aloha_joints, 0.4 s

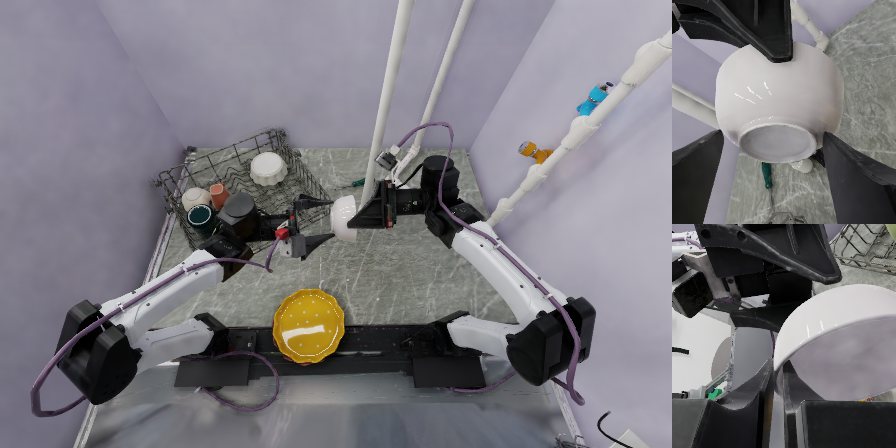R joints 21 70 57 -5 -67 33, 208 -47 319, 1 99 -11, 65 -9 -75, 6. L joints -35 65 40 24 50 45, 229 7 293, 9 -100 -1, -71 -6 -70, 75. Camera -123 6 855, 52 -2 -86, -1 -100 2
[-0.603, 1.130, 0.698, 0.419, 0.880, 0.791, 0.84, 0.369, 1.224, 0.998, -0.085, -1.171, 0.575, 0.06]

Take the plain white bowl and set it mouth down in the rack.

[-0.601, 1.130, 0.695, 0.402, 0.878, 0.799, 0.85, 0.369, 1.224, 0.998, -0.085, -1.171, 0.575, 0.00]
